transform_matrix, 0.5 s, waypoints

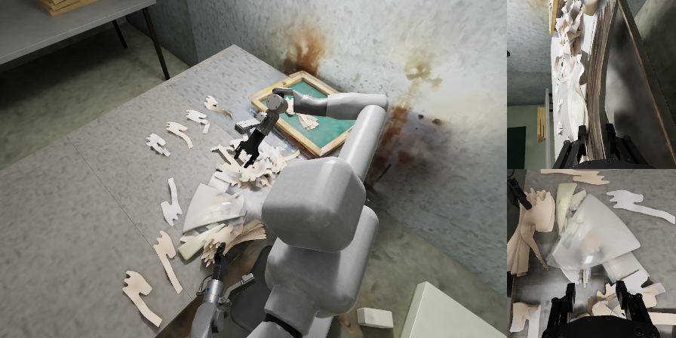R 368 -240 207, 22 71 -67, 95 -30 0, 51. L 279 51 56, 37 -88 -30, -32 18 -93, 25. Camera 48 234 1023, 27 -48 -84, -87 -49 0
right matrix: 0.202 0.954 0.221 0.368 0.641 -0.300 0.707 -0.240 0.741 -0.001 -0.672 0.207; gripper: 0.051
left matrix: -0.870 -0.321 0.374 0.279 -0.444 0.180 -0.878 0.051 0.214 -0.930 -0.299 0.056; gripper: 0.025

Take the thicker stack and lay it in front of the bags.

right matrix: 0.203 0.954 0.221 0.369 0.640 -0.300 0.707 -0.240 0.741 -0.002 -0.672 0.207; gripper: 0.052
left matrix: -0.874 -0.315 0.369 0.278 -0.437 0.181 -0.881 0.051 0.211 -0.932 -0.296 0.042; gripper: 0.051
